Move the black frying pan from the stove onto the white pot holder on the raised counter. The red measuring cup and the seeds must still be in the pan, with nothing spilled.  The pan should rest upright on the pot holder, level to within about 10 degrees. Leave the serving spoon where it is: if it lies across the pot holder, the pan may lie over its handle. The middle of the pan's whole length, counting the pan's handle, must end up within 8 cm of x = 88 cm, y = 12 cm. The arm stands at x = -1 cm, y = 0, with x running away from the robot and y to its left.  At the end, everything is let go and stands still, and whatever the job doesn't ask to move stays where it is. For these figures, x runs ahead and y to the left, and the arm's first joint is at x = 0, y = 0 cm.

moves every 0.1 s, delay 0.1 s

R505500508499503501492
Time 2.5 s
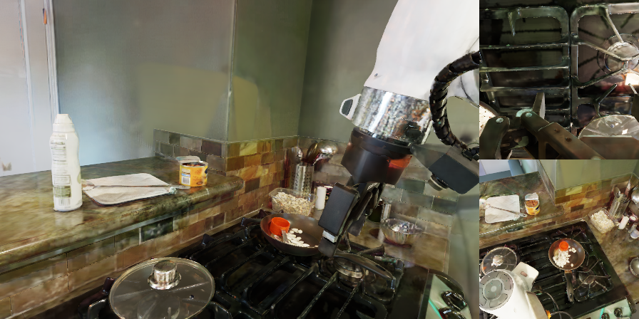C512 R542551340485598514432500426088e659470279

R510501516499505502492
R519501531497512505486
R527501543496517507492
R534501555495525510486
R538502562494530513492
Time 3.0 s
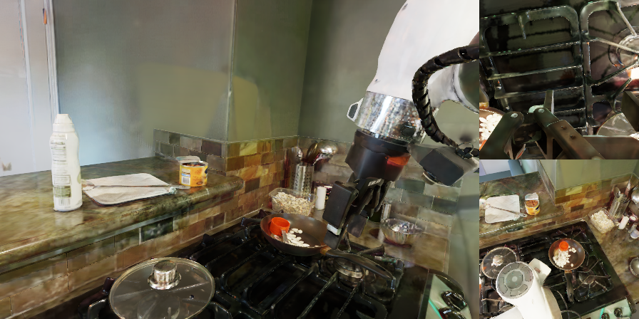C512 R548552349483598512424495435070e659470278

R539504564493534514486
R539505563492537516493
R536506562491539516487
R534508561491539516493
R532511564490539515484
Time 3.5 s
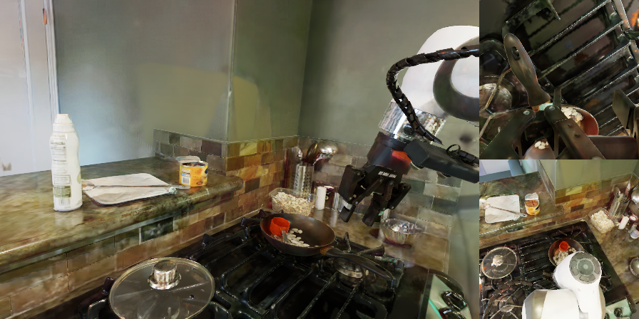C512 R563553373471595512407475475053e655470274

R530515566490539515489
R527521567490536513492
R524525567490533511500
R516527560491527509500
R508529554493523507500
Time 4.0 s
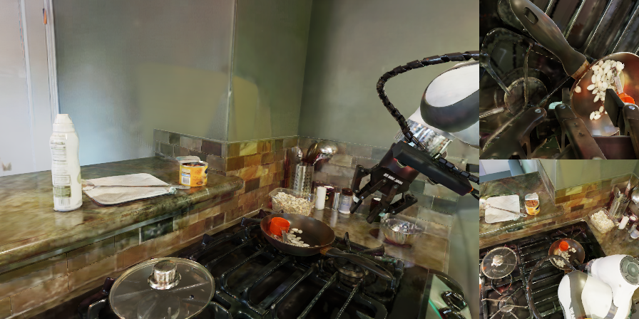C512 R575559395460590517412457520040e647464280

R500527541495516504500
R493525530497510502500
R491515519498505501500
R492507513
R495500511
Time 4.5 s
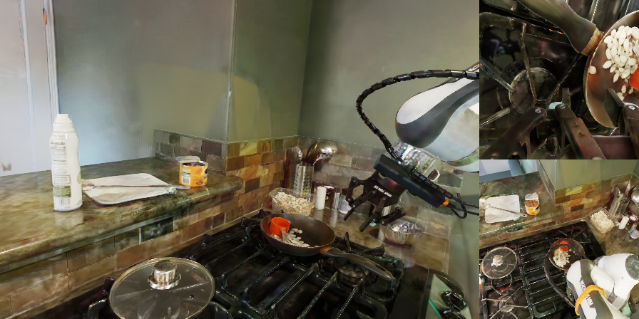C512 R577569405459589518418455536040e640459295

R496497509
R497496508
R497497507
R497498506
R498500504
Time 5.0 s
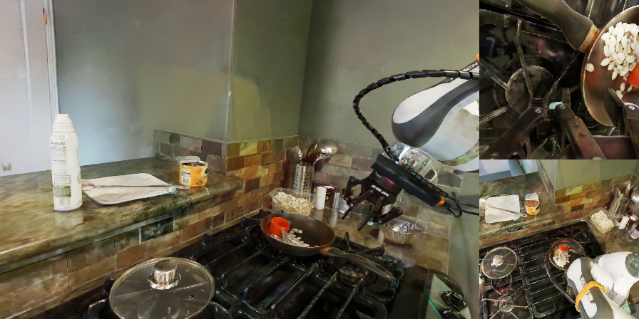C512 R576568407459589519419455537040e640458297

R499501503
hold
hold
hold
hold
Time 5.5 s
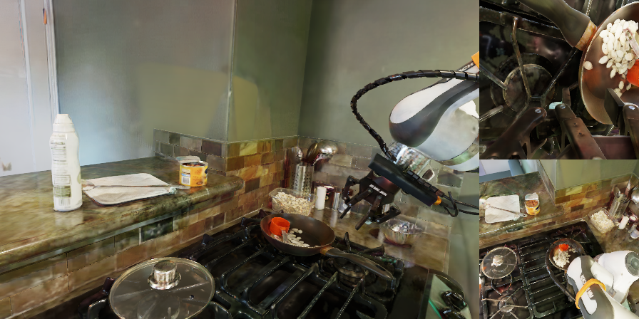C512 R576569408459589519419455538040e639458298

hold
R497506501
R494512503
R490522505
R489529507500498499500
R489532508500498498500
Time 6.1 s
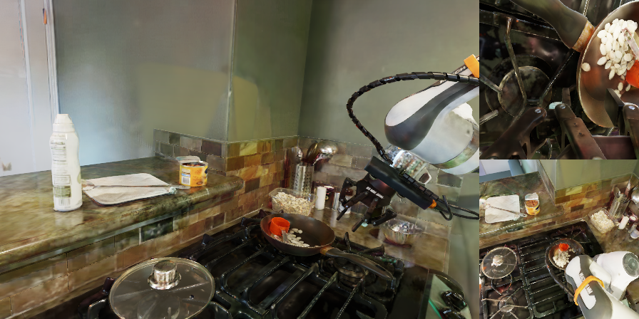C512 R573571408458588519420453538040e638458301

R489531509500498498500
R490527510
R491524509
R493519508501498499494
R494516507501498499494
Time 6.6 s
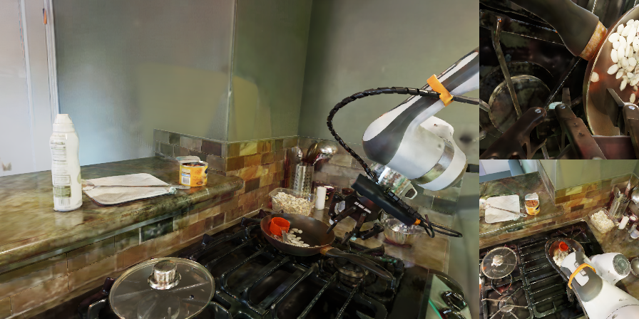C512 R569582410458589519419454538039e631457312

R496512506501498499491
R497509505
R498505503500499500466
R499503502500499500470
R500501501501499500471
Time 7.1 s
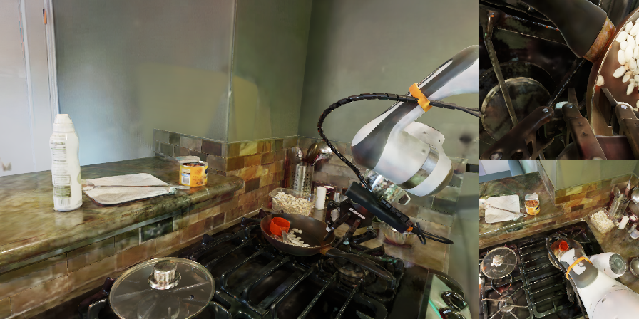C512 R568586412459589518419455537024e627457317

R500500500501499500481
R500500500501499500490
R500500500500499500495
R500500500500499500495
R500500500500499500495
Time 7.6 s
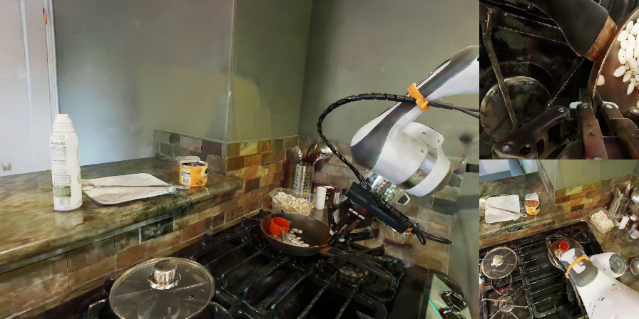C512 R568586412459589519419455537005e626457318

hold
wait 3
R500497500
R500494500
R500489500
R500484500
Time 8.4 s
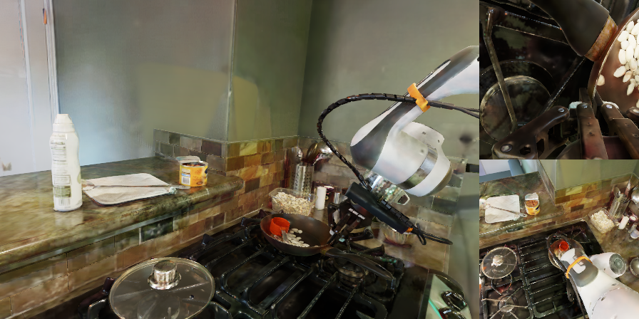C512 R568586412459589519418455536005e627457318

R500478499
R499473497
R499471496
R498471496499502503495
R497473496500502503495
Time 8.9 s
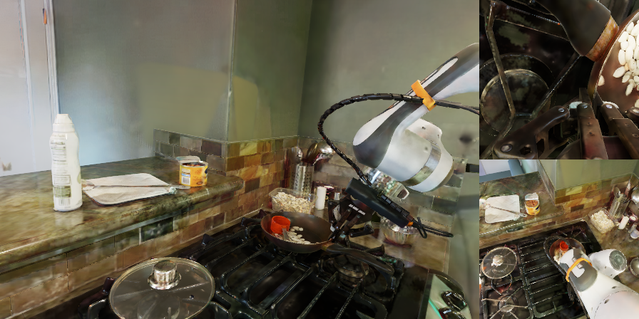C512 R568583413461590518417457535005e628457316

R497477496500502503495
R497480496499502503495
R498483495499502502495
R498483495
R498483496
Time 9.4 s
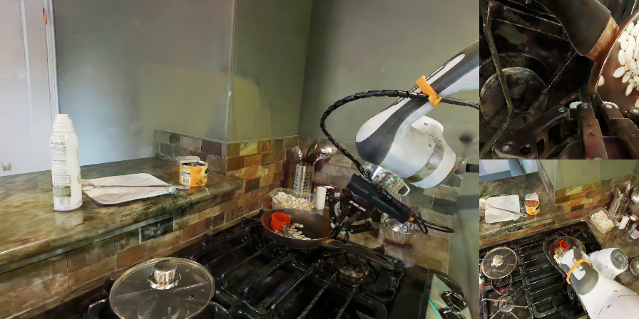C512 R568581413460590518417456535005e629456314

R497484496500502503495
R498488497
R500493497
R501499496
R501502497
